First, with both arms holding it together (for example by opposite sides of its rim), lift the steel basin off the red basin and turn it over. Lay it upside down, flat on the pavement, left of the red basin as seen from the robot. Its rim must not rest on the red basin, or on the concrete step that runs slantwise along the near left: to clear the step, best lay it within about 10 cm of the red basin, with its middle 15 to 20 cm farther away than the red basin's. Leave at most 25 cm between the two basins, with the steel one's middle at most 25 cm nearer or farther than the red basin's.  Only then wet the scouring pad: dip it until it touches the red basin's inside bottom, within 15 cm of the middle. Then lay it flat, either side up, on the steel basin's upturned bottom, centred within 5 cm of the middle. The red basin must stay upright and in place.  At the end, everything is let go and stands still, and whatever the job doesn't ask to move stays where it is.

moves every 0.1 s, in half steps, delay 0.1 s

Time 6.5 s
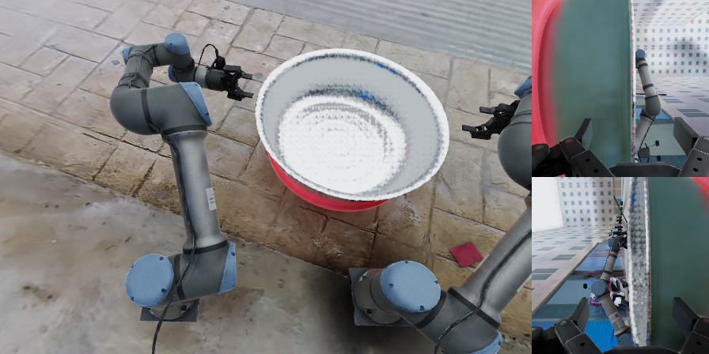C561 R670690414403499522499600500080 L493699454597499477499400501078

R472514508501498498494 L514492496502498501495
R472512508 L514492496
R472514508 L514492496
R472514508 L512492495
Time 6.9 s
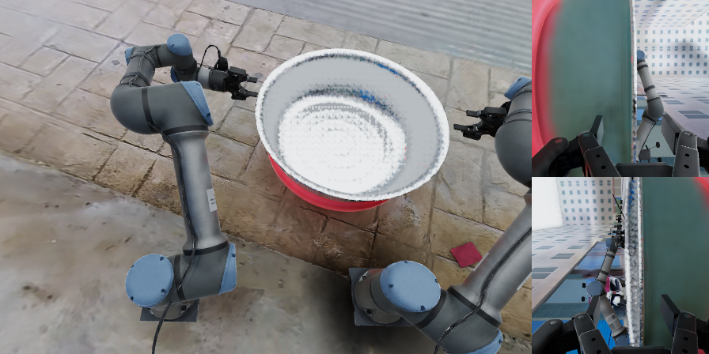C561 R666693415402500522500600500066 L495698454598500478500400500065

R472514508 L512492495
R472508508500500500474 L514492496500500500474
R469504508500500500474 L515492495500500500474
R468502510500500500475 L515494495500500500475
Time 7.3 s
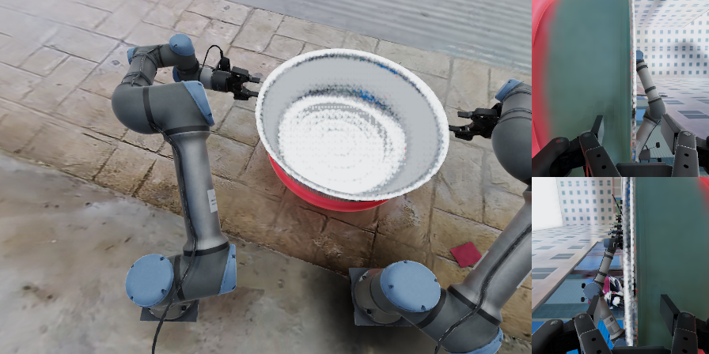C561 R660696417402500522500600500058 L498698453598500478500400501056

R468504510501500498490 L515494495502500501492
R468504510 L517494496
R472502508 L515494495
R483500504500498500460 L508494496500500500460
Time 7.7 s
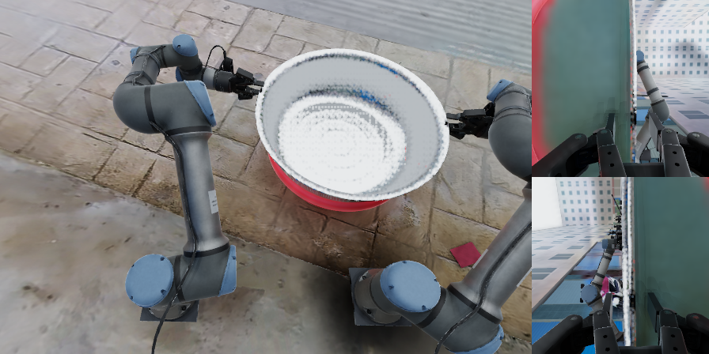C561 R655697418402500522500600500040 L501698452598500478500400500039

R496498502500498500460 L501494498500500500460
R500498500500500500461 L500494500500500500462
R499500502500500500476 L500496500500500500478
R499500502500500500491 L500496500500500500493
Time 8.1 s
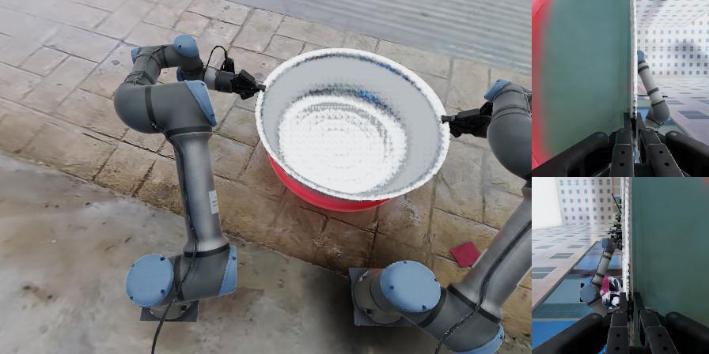C561 R654697418402500521500600500009 L502698452598500478500400501007

R499496502500500500493 L500496500500500500493
R498498499500500500493 L500496500500500500493
R498498499500500500493
hold
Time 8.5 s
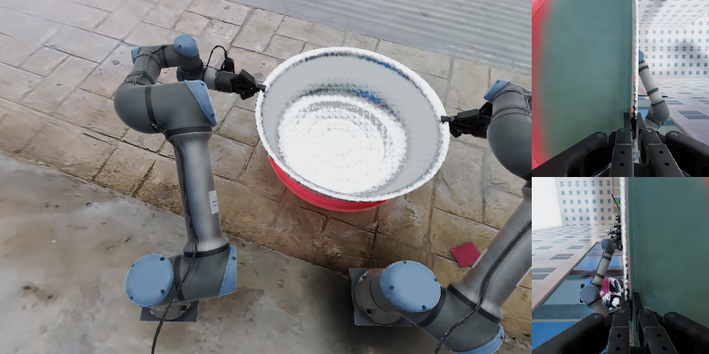C561 R654697419402500522500600500007 L502697452598500478500400501007

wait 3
R499478502 L500480500
R499458502 L500460500
R499424502 L500424500
R500404500 L500406500
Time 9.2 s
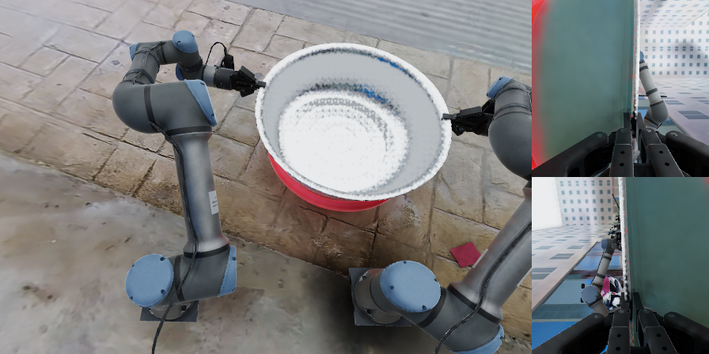C561 R654692418402500522500600500007 L502692452598500478500400501007

R500430500 L500432500
R500470500 L500474500
hold
hold
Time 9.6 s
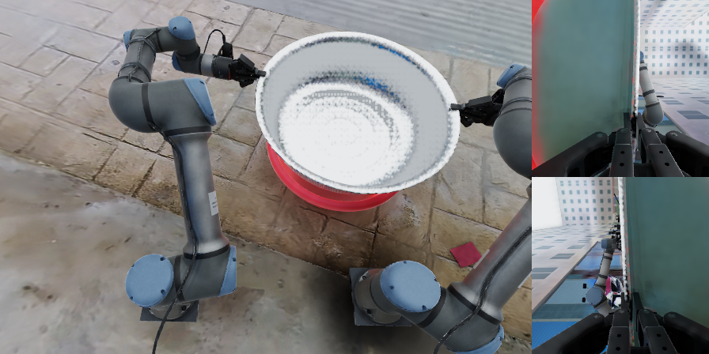C561 R653682418402500522500600500007 L502682452598500478500400501007

R470480493486500504493 L470482493487500502493
R439458485474500506493 L439460485474500506493
R412438477461500509493 L412438477461500509493
R409434478458500509493 L407434476458500509492
R407434476455500509493 L406434475455500509492
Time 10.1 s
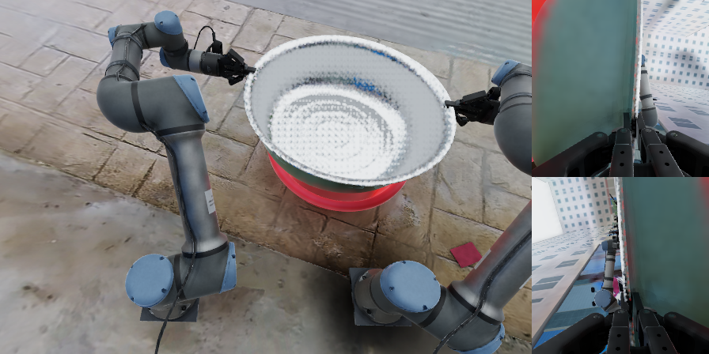C561 R642674415402500521496598483008 L491675449598500478504402517007

R409436478455500509493 L406434475457500511492
R412438477458500509493 L410436473458500509492
R413440479458500509493 L411436475458498509492
R416442478458500509493 L416440476455498509492
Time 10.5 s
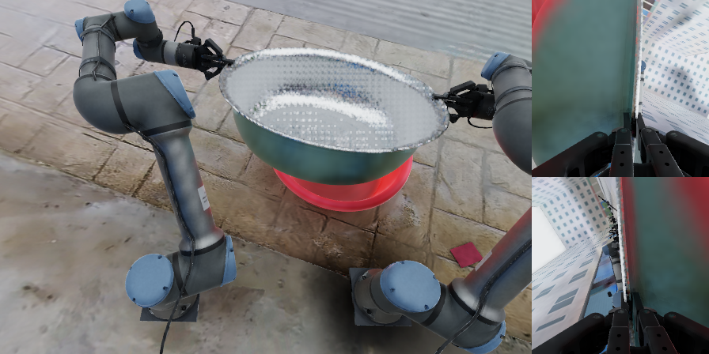C561 R625663411402500521490589456008 L474663444598500478510411544007

R419442478455500509493 L417440477457500511492
R425446481455500509493 L423444479457500511492
R427448480455500509493 L426446479458500509492
R435454481457502511493 L433452483455500509492
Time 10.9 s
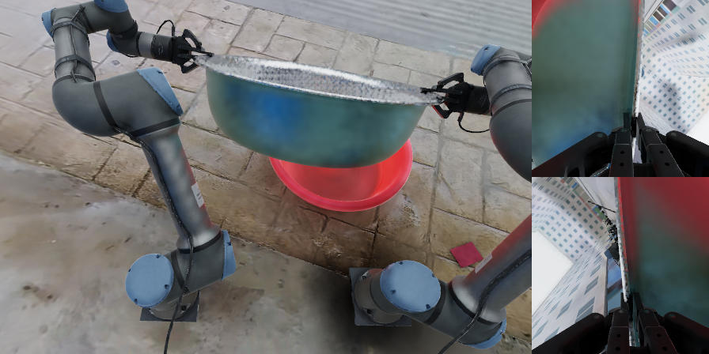C561 R611652407402500521486573433008 L459653440598500478515427567008

R436456480457502511493 L435454484457500508492
R442462482455502509493 L442460488455500509492
R445464485455502509493 L444466489455500509492
R458474488464502509492 L456476494462502507492
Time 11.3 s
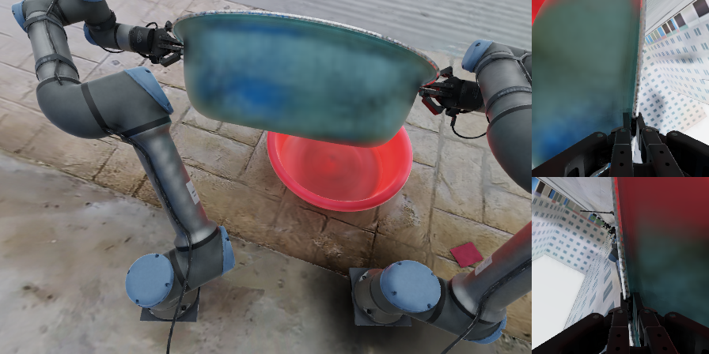C561 R599644403402500522481551416008 L447644437598500478519449584008

R465482491471500507492 L464484496471502507491
R472488492474500506492 L471490497475502505491
R478490495478500505492 L477492499478500505491
R477492496478502505491 L476494498478500505490
